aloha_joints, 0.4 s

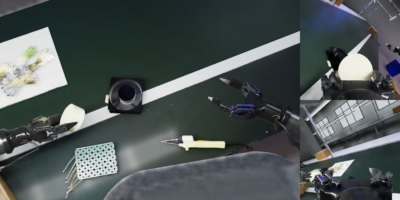R joints -135 35 76 125 76 -5 -42, 328 -218 230, 62 77 -15, 66 -61 -43, 88. L joints 129 -3 -61 -107 -92 15 50, 334 199 134, 26 -91 -32, -56 -42 72, 77. Camera 110 1 954, 28 -5 -96, -16 -99 0
[2.243, -0.059, -1.070, -1.870, -1.600, 0.257, 0.877, 0.88, -2.352, 0.614, 1.333, 2.186, 1.330, -0.081, -0.741, 1.00]

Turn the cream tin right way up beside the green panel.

[2.258, -0.008, -1.041, -1.871, -1.719, 0.227, 0.881, 0.42, -2.305, 0.560, 1.225, 2.173, 1.356, -0.015, -0.729, 1.00]
